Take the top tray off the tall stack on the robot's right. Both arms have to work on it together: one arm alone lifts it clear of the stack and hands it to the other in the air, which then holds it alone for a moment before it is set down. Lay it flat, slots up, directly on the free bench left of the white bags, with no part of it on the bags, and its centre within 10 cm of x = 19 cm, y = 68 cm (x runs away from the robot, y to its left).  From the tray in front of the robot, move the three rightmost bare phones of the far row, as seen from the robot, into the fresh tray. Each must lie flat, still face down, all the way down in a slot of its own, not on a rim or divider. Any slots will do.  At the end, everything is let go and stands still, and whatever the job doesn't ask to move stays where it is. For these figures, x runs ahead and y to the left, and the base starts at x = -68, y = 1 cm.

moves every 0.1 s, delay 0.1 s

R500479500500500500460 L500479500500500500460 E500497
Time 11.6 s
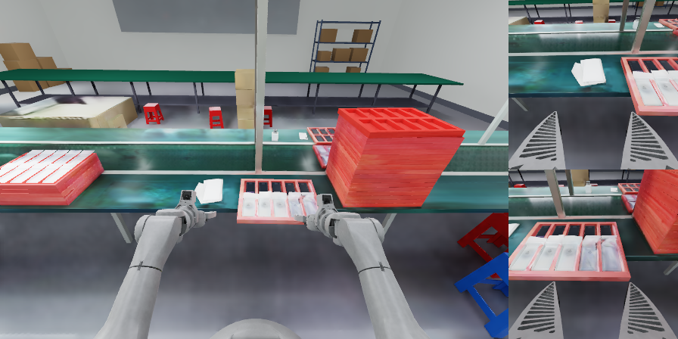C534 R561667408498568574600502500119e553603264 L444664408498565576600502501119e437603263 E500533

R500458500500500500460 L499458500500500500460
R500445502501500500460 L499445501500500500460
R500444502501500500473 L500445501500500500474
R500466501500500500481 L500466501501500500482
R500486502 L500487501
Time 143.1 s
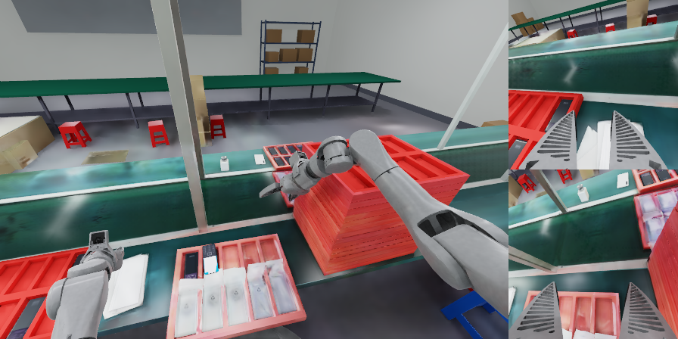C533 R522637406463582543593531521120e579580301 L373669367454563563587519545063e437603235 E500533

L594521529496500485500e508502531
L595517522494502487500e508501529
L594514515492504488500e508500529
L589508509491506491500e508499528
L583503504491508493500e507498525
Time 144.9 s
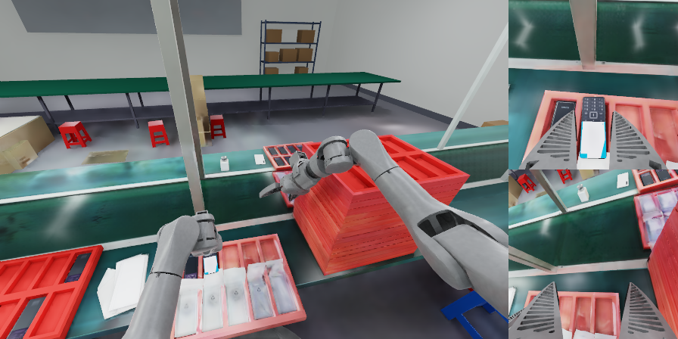C533 R522637406463582543593531521120e579580301 L457679377486587548596500527063e444603260 E500533

L498547500e487499501
L493527499e492499500
L495507500
L497501501
L497501501
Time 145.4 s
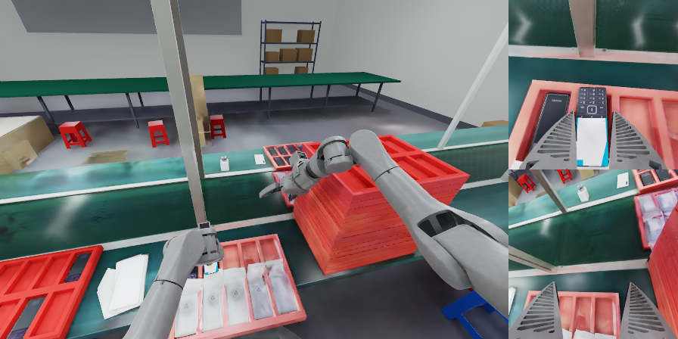C533 R522637406463582543593531521120e579580301 L457692377487587548596499527063e441602261 E500533

L497500501
L497500501
L497501501
L497501500
L497501500
L497500501501500501460
L497500501501500501460
L500501500500500500460
L500501500500500500460
L500500500500500500460
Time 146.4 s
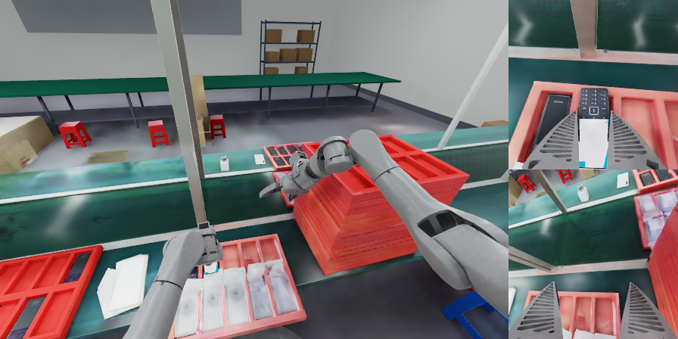C533 R522637406463582543593531521120e579580301 L456692377486587548596500528053e441602260 E500533

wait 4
L501491500
L502482500
L512483501499501500490
L521490500498503499490
L529495502498503499490
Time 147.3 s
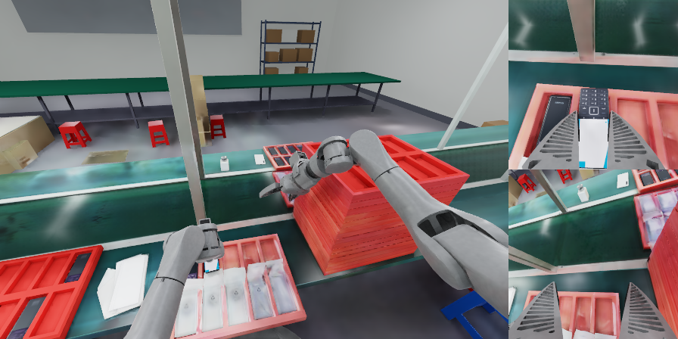C533 R522637406463582543593531521120e579580301 L459687377487587547596500527053e443602261 E500533

L530499502498503499490
L527501501498503499490
L513500501
L510500501
L511500501499501501490
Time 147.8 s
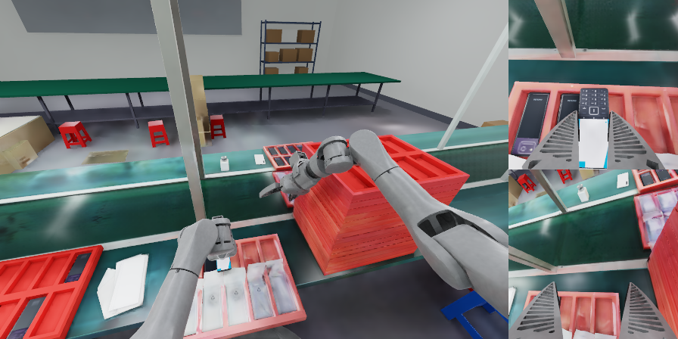C533 R522637406463582543593531521120e579580301 L470687377490589545597499523053e448602265 E500533

L512500501
L509499502499501500490
L507500501
L505500502
L504500501
